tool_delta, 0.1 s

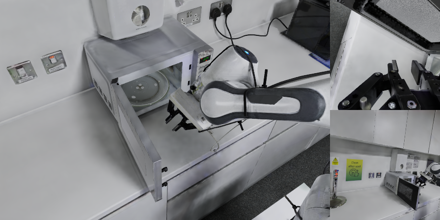R 26 678 572, -50 86 7, -68 -44 58, 28. Camera 869, 0 73 68, 100 0 0

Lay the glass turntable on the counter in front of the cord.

R467524522496501497499
